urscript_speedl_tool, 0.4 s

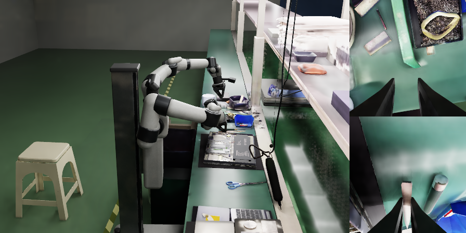R 283 814 2000, 40 89 20, 2 -23 97, 9. L 295 702 2294, 26 96 -7, -28 1 -96, 27. Base. Camera 832, 0 34 94, 100 0 0

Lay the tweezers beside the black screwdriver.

speedl(in_tool([-0.005, 0.000, 0.001, 0.00, -0.01, 0.02]), a=5) # right
rq_move(195) # right
speedl(in_tool([0.000, 0.000, 0.000, 0.00, 0.00, 0.00]), a=5) # left
rq_move(177) # left
set_base([0.000, 0.000, 0.000])
